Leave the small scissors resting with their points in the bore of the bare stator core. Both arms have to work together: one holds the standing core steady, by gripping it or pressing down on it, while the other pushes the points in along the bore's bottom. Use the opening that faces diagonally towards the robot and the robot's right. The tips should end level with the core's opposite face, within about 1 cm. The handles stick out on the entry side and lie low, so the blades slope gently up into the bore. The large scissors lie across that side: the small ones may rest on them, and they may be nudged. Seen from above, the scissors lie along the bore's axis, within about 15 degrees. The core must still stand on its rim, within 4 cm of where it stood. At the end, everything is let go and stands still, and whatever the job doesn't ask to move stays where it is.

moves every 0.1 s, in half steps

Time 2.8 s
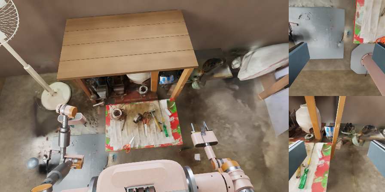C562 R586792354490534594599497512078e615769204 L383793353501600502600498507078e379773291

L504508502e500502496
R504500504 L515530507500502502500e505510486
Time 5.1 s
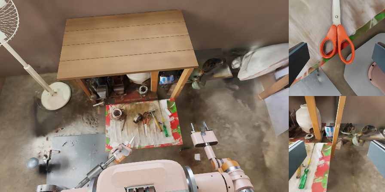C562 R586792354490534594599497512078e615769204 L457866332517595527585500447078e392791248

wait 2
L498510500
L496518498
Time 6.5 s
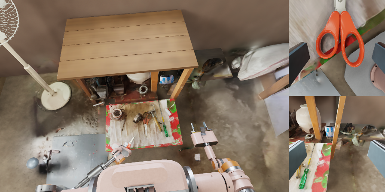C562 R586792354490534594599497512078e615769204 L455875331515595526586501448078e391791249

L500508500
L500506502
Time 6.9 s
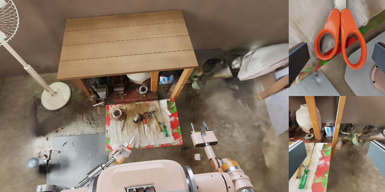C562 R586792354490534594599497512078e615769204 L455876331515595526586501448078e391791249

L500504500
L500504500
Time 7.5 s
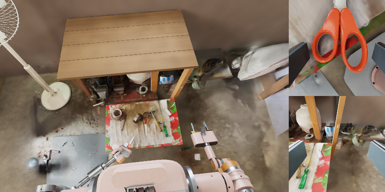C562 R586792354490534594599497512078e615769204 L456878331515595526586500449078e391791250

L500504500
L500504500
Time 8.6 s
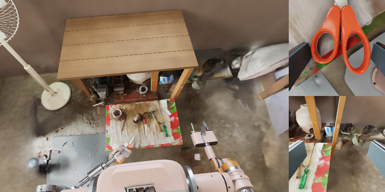C562 R586792354490534594599497512078e615769204 L455879331515595526586501449072e391790250

L500500500500500500491
L500500500500500500491
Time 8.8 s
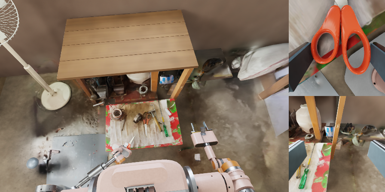C562 R586792354490534594599497512078e615769204 L455879331515595526586501449066e391790250

L500500500500500500491
L500500500500500500491
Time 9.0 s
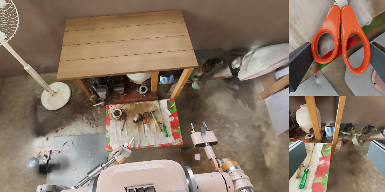C562 R586792354490534594599497512078e615769204 L455879331515595526586501449065e391790250

L500500500500500500495
L500500500500500500495
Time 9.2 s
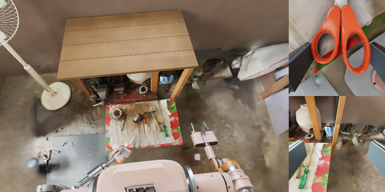C562 R586792354490534594599497512078e615769204 L455879331515595526586501449065e391790250

L500500500500500500495
L500500500500500500506
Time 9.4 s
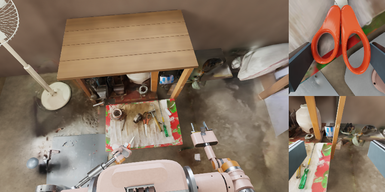C562 R586792354490534594599497512078e615769204 L455879331515595526586501449065e391790250

hold
hold
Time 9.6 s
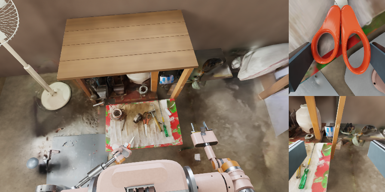C562 R586792354490534594599497512078e615769204 L455879331515595526586501449065e391791250

L514460505500490500500
L525420512500478500500
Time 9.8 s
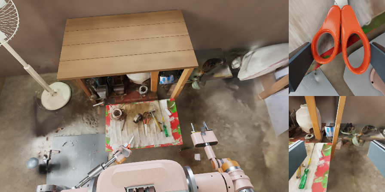C562 R586792354490534594599497512078e615769204 L456874331513596526589501454065e393791250

L523440512502486498500
L512478505
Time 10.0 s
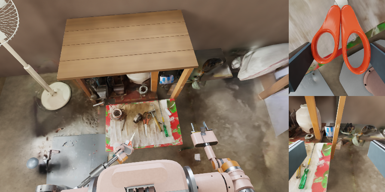C562 R586792354490534594599497512078e615769204 L459868333513595529590500457065e396791250

hold
hold
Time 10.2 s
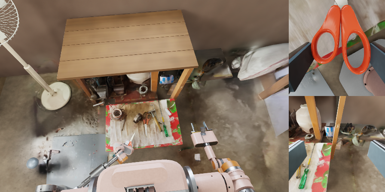C562 R586792354490534594599497512078e615769204 L459868333513595528590500457065e396791250

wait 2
L502502500500498500500e504500502
L512508503498490500500e513500511
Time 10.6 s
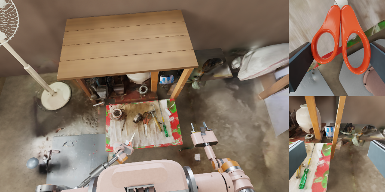C562 R586792354490534594599497512078e615769204 L459869333513595528591500459065e396791250

L524516506496482500500e524498522
L537520509496476500500e535496533
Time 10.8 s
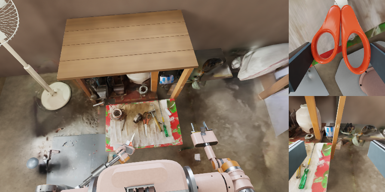C562 R586792354490534594599497512078e615769204 L461871333511596527594499467065e399791252

L545522514496472500500e543494540
L549524517498470502500e548490545
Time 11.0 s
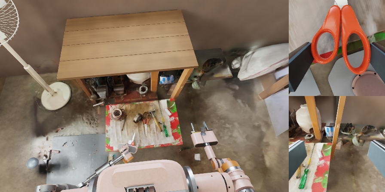C562 R586792354490534594599497512078e615769204 L466874334508596526597498478065e403790256

L546522520500468502500e552488547
L546516522502468502500e552484547
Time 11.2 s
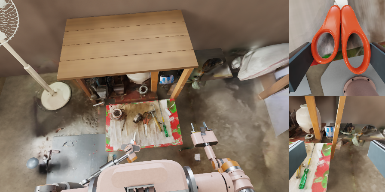C562 R586792354490534594599497512078e615769204 L469876335505596527599499487065e407789260

L540512524504468502500e550482547
L536508525506472503500e546482542
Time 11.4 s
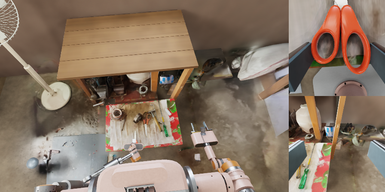C562 R586792354490534594599497512078e615769204 L474878338500596529600499503065e413787265

L528504523506478503500e541482536
L520500518504484502500e532486527
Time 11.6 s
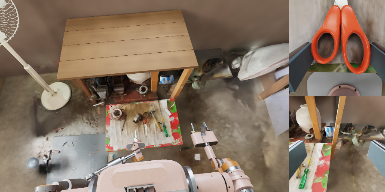C562 R586792354490534594599497512078e615769204 L477878340497595530599500510065e416785268

L511500511502490502500e518490518
L505498507e509496509
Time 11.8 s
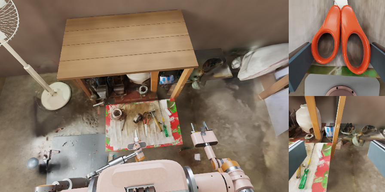C562 R586792354490534594599497512078e615769204 L478878341496595530599500513065e418784270

L502498504
hold
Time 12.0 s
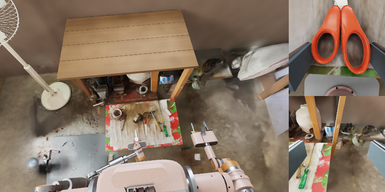C562 R586792354490534594599497512078e615769204 L478878341496595530599500514065e418784270

hold
hold
L500500502500500500514
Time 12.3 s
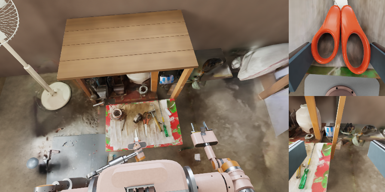C562 R586792354490534594599497512078e615769204 L478878341495595530599500513069e418784270

L500500500500500500513
L500500500500500500505
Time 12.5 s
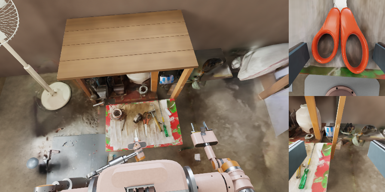C562 R586792354490534594599497512078e615769204 L478878341495595530599500513078e418784270

hold
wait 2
L500484500
